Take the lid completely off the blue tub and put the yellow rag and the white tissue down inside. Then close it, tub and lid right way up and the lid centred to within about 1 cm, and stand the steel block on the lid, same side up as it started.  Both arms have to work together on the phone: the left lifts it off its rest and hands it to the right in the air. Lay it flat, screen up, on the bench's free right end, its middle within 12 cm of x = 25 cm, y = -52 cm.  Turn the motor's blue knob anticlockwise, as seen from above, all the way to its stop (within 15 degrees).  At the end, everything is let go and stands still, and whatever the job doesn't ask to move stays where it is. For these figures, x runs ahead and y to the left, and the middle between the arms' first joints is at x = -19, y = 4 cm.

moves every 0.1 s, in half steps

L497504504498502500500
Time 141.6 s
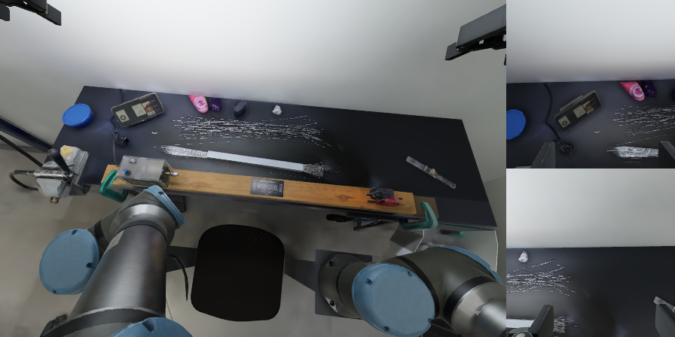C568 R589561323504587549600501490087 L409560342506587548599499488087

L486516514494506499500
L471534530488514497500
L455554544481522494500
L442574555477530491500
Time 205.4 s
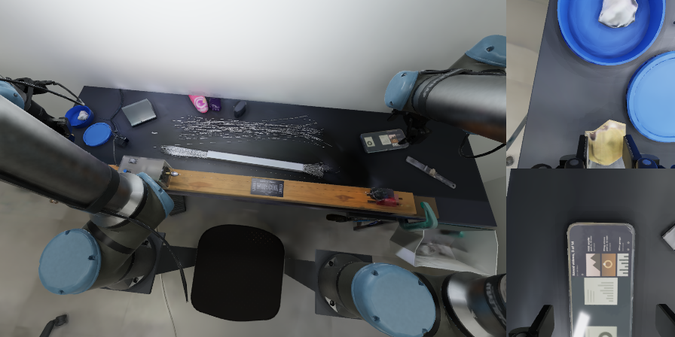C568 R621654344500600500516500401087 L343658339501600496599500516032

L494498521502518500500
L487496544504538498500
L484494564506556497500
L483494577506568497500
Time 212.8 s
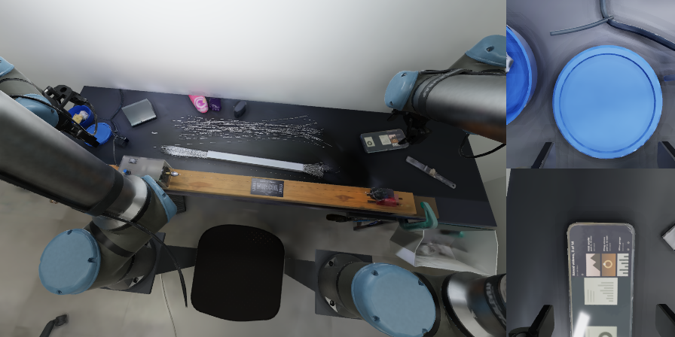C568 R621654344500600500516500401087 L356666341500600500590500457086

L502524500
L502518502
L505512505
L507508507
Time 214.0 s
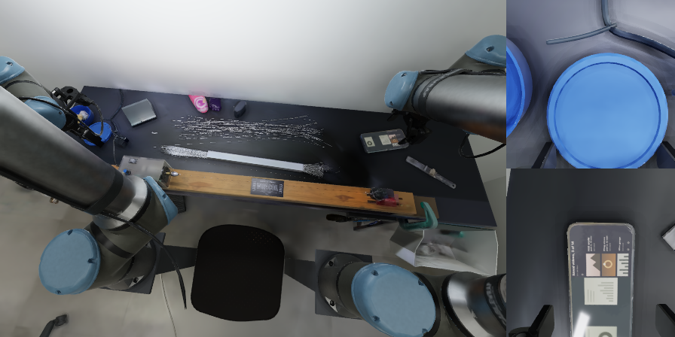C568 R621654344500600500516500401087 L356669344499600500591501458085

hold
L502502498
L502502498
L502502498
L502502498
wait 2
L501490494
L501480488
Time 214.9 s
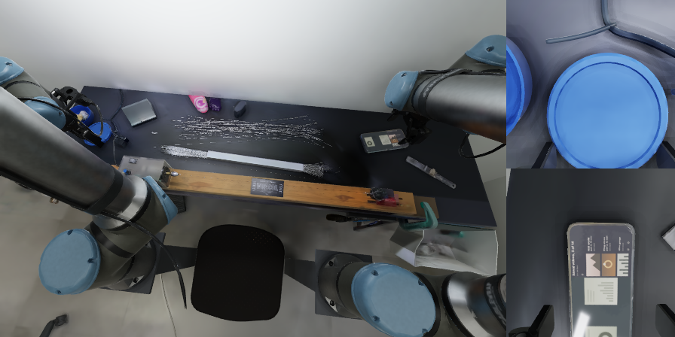C568 R621654344500600500516500401087 L357668343500600500591500458085

L500470486
L500470486
L500468486
L498470486
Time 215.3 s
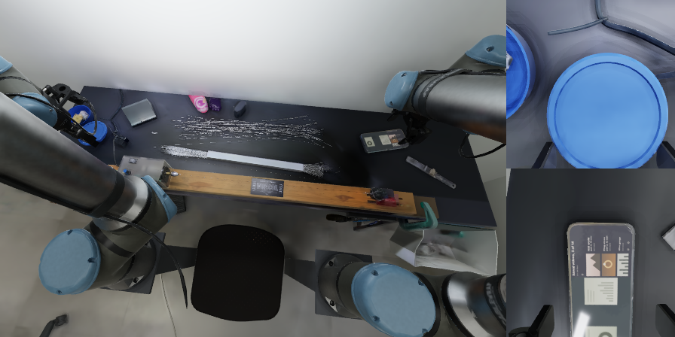C568 R621654344500600500516500401087 L356663340500600500591500458085

L499476490
L499488494
L500496498
hold
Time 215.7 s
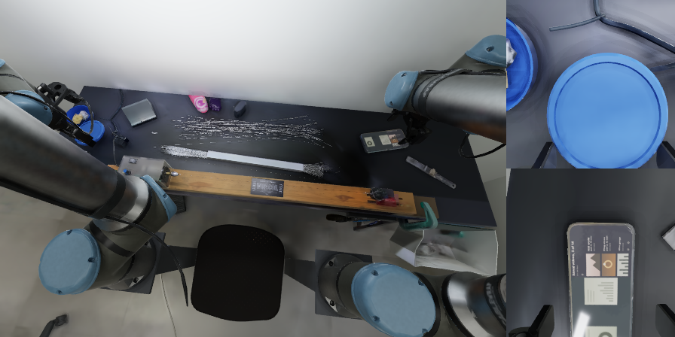C568 R621654344500600500516500401087 L356661339500600500591500458085

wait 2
L487496512
L454486536
L413476565
L391474580
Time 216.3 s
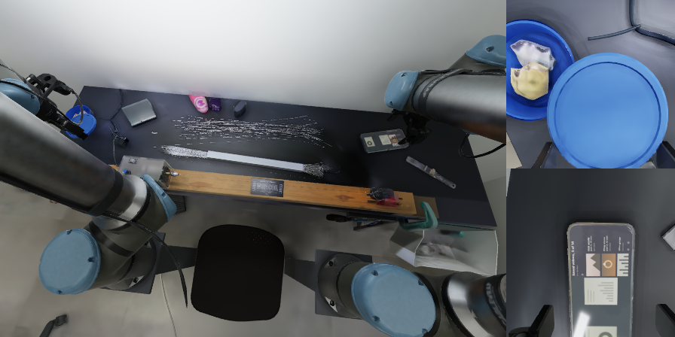C568 R621654344500600500516500401087 L346658347499600500591501458085

L395476577
L426486555
L465494526
L493502505
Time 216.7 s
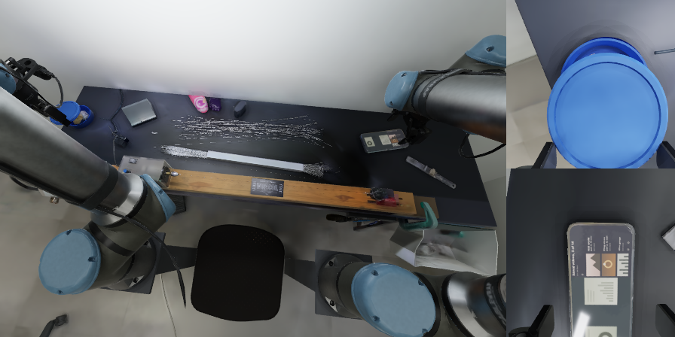C568 R621654344500600500516500401087 L334655356499600500591501458085

hold
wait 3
L505508507
L508516515
L511522523
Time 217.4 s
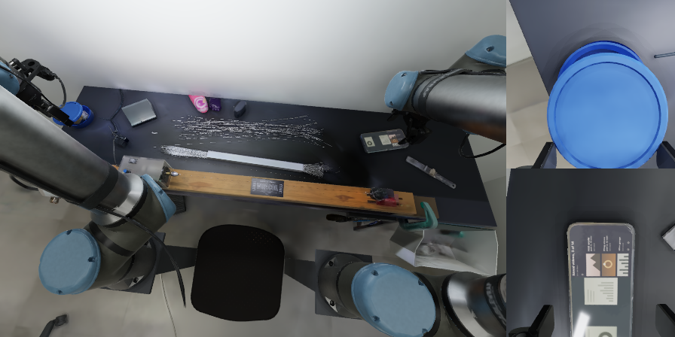C568 R621654344500600500516500401087 L335657357500600500591500458085

L509520525
L509516521
L504510514
L501506506
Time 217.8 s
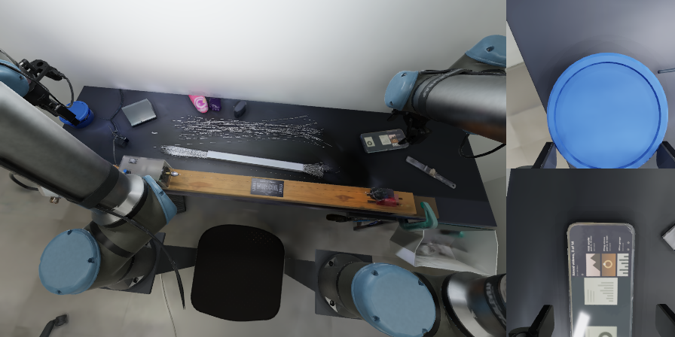C568 R621654344500600500516500401087 L337660360500600500591500458085

L498506502
L498508502
L498512502
L500512500
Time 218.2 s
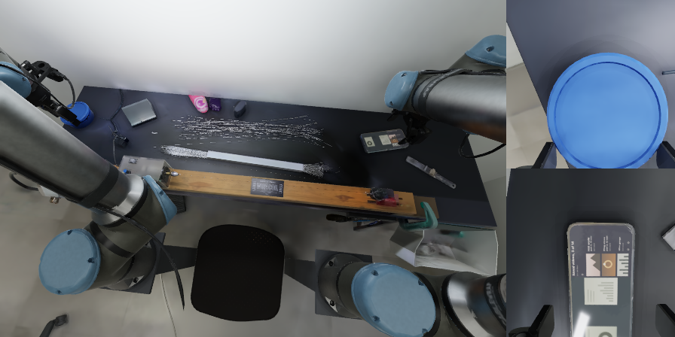C568 R621654344500600500516500401087 L337662360500600500591500458085

L500510500
L500508500
L498504502
hold
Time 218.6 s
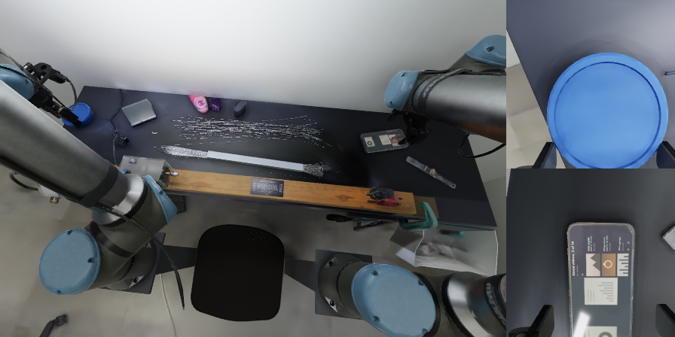C568 R621654344500600500516500401087 L337663360500600500591500458085

hold
hold
L500500500500500500514
hold
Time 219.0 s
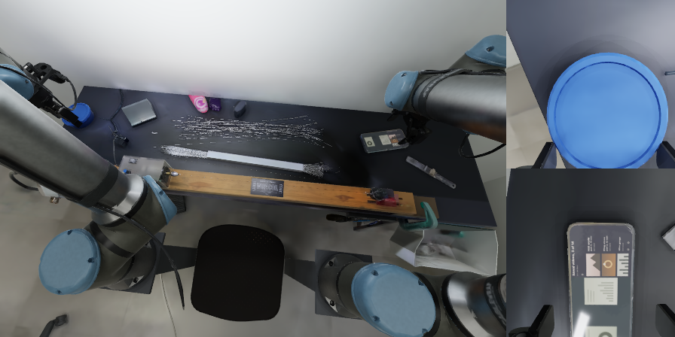C568 R621654344500600500516500401087 L337663360500600500591500458085

hold
hold
hold
hold
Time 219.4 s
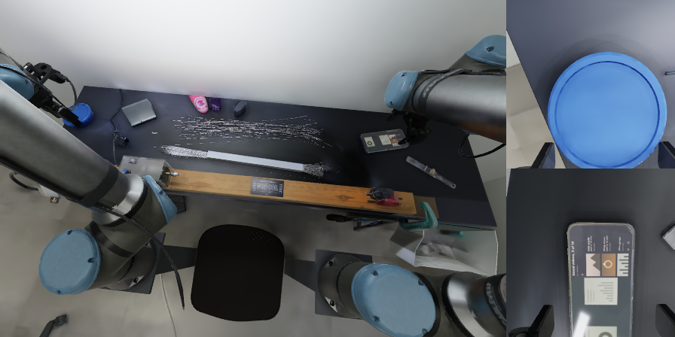C568 R621654344500600500516500401087 L337663360500600500591500458087

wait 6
L498498496
L495498493
L497486490502502498500
L499474490506502497500
L499464490509502495500
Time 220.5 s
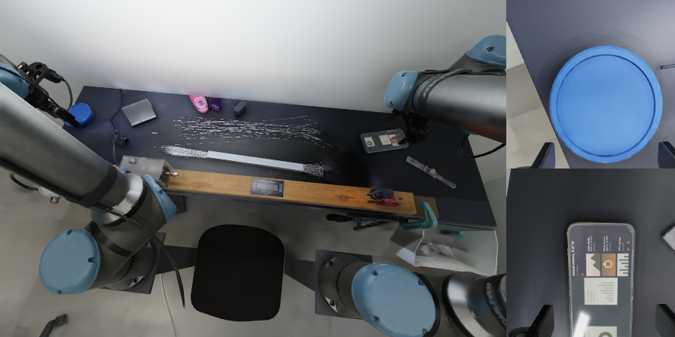C568 R621654344500600500516500401087 L336660359501600502590500457087

L499468492509502495500
L499474488515504492500
L500480484523508487500
L499482478530508484500
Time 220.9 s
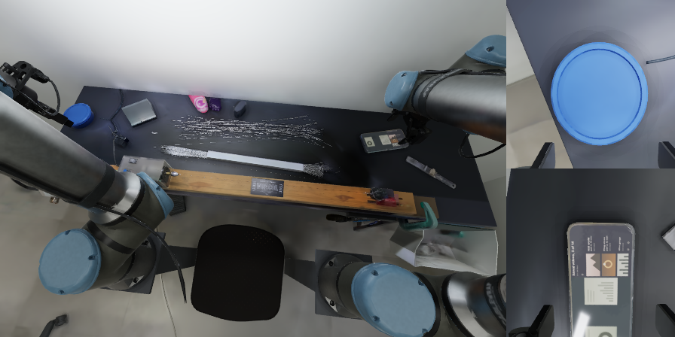C568 R621654344500600500516500401087 L336656357508599513589499454087

L497480478532508484500
L499480478532508484500
L497480478532508484500
L500482486519506490500
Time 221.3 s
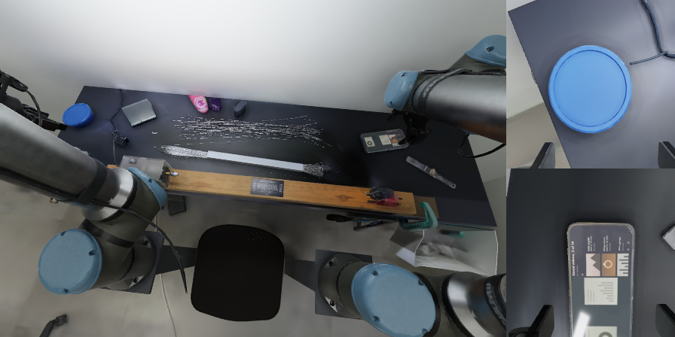C568 R621654344500600500516500401087 L336653353519593531586499450087

L499482494508502497500
L502488500
L500492500
hold
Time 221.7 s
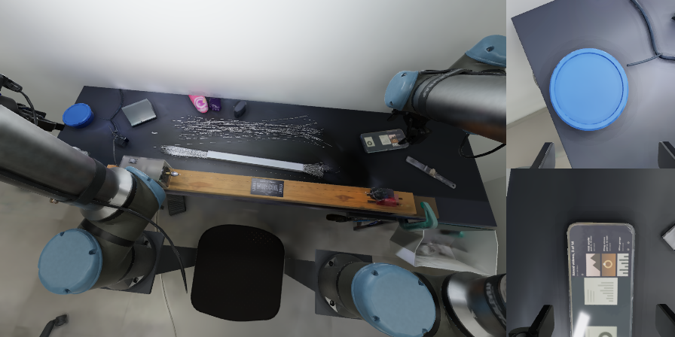C568 R621654344500600500516500401087 L336651352519593533586500449087

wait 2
L507498505
L525500519
L553504540498500500500
L586506560494502501500
L618508574492502503500
